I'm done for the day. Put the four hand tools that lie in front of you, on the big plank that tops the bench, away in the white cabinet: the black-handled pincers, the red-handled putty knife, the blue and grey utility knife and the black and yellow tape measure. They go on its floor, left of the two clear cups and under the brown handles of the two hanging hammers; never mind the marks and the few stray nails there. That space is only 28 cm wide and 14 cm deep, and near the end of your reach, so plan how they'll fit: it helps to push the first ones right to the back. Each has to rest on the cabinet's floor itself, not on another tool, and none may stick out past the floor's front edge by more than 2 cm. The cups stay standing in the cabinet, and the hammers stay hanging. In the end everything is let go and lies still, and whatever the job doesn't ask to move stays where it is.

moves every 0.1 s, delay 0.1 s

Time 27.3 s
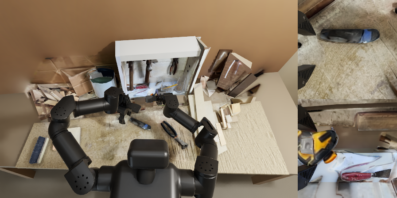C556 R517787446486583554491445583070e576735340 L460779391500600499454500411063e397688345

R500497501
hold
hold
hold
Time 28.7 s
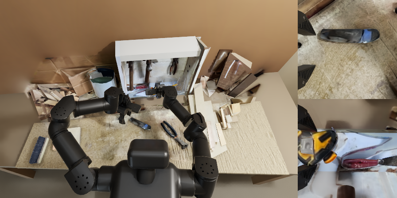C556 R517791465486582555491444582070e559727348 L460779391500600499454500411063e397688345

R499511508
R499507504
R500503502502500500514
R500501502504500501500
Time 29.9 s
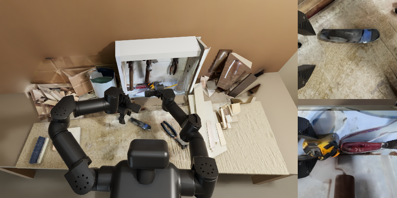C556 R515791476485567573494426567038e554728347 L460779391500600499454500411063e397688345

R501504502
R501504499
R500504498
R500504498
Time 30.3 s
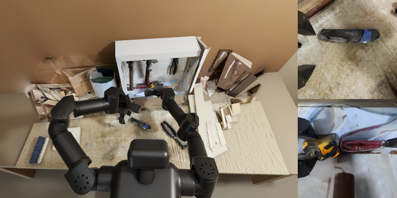C556 R514790477485567573493426566037e551726348 L460779391500600499454500411063e397688345

R500505498
R500503498
R500502499
hold
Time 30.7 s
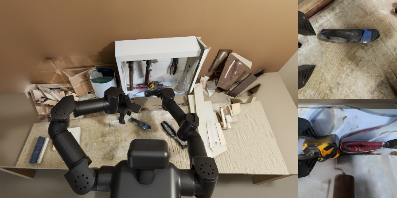C556 R514791477485567573493426567037e551726348 L460779391500600499454500411063e397688345

hold
hold
hold
R500498496
R500497493
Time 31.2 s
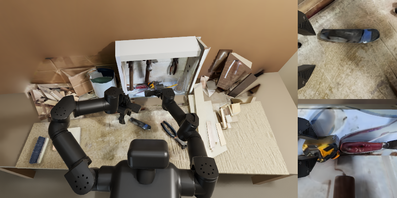C556 R515792477485567572493426567037e551727348 L460779391500600499454500411063e397688345

R502495482
R503492474
R504486462
R504482455
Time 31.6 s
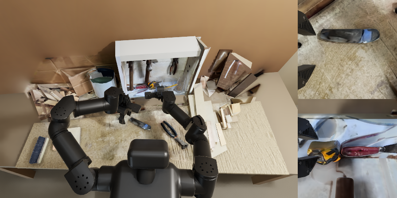C556 R516789469486568572493426567037e565732344 L460779391500600499454500411063e397688345

R506479445500496499500
R508477438500493497500
R516484439497482492507
R519492442493472488507
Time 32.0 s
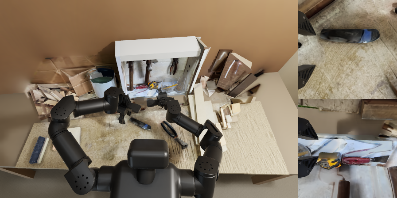C556 R518781450484568571489427567037e583736336 L460779391500600499454500411063e397688345

R529494453493470485511 L510503500
R526493460494469486508 L521505500
R526496464494470486510 L542511500
R528497466494471486507e516480494 L556516501500502500500
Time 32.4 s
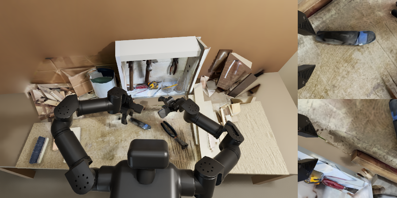C556 R523780427469579552448440560047e604724328 L464780391500600499455499411063e399688347

R526497466493471486510e507484500 L549527499
R525496466493471486507 L533536500e527532513
R526495466493469486511 L514536499e513531506
R526497463493468485508 L507532496
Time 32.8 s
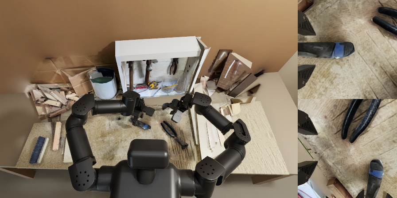C556 R534780408469592525412462530058e607716328 L482791392500600500453500412063e414696355

R525496463493467485511 L501523500
R523497461492466485508 L500519499
R523497462492467485511e480490519 L500510499500500500460
R524498461493467485508e482486517 L501504499500500500460
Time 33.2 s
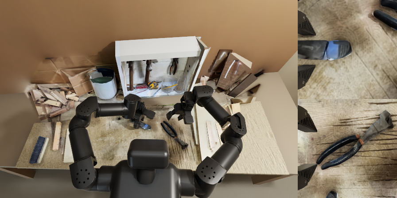C556 R544779390484599501402484487070e602710335 L483800391500600499453499412060e416702355

R522499463493468486511 L501501500500500500460
R523499464493469485507 L501501500500500500462
R515499477495479490506 L501501500500500500465
R509499488498489494500 L501501499500500500465
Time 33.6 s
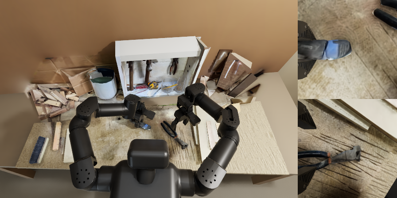C556 R552779375505599488415497447080e596704341 L483800391500600499453499411036e416702355

R506499494499494497500e498484503 L501501499500500500465
R504499494499495498500e497481503
R504497500500497498500
R502499501
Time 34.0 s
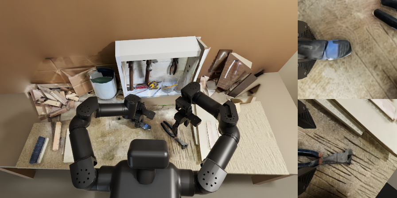C556 R554779372510599486420499440082e595698342 L483800391500600499454499411036e416702355

R502499502
R502499502
R501499502e501503499
Re502506499
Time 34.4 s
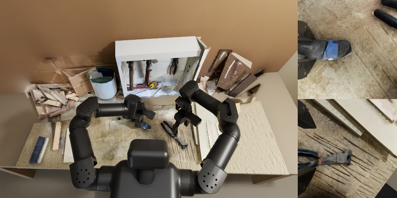C556 R554779372511598486420500439082e594694343 L483800391500600499454499411036e416702355

hold
hold
R501498502e501503499
Re502506499
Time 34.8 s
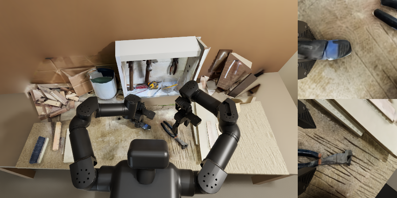C556 R554779372511598486421500439082e594694343 L483800391500600499454499411036e416702355

hold
hold
R501499502e501503499
Re502506499
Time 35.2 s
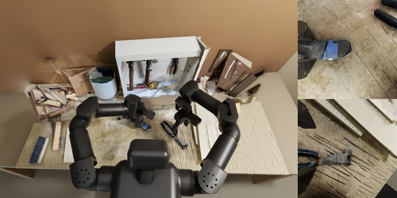C556 R554779372511598486420500439082e594694343 L483800391500600499454499411036e416702355

Re502506499
Re502506499
Re502506499
Re502506499
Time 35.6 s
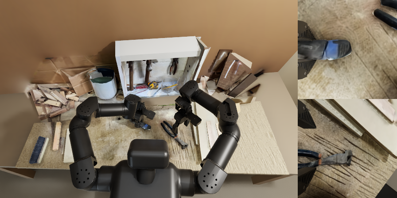C556 R554779372511598486420500439082e594694343 L483800391500600499454499411036e416702355

Re502506499
Re503506499
L500490500
L500480500
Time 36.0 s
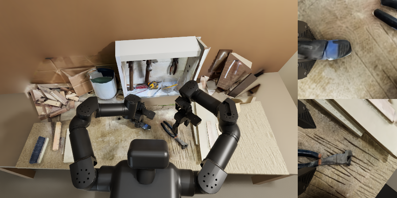C556 R554779372511598486420500439082e593694343 L483800391500600499454499411036e416701355

L500460511504497499490
L500447522507493498490
L499463545514486497490
L497486562520479497490
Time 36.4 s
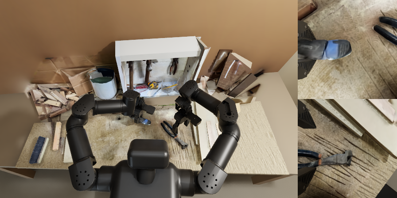C556 R554779372511598486421500439082e593693343 L483786398501600507461507408036e415697355

L494503566521476497490e509529503
L496507565521477496490e514539504
L498510555517479495490
L498509548515482496490
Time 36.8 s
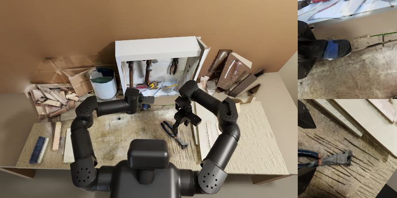C556 R554779372511598486421500439082e593693343 L481785422499594534488534407036e418704356

L498505536511487497490
L498504523507491498490
L499500512503495499490
L500498504
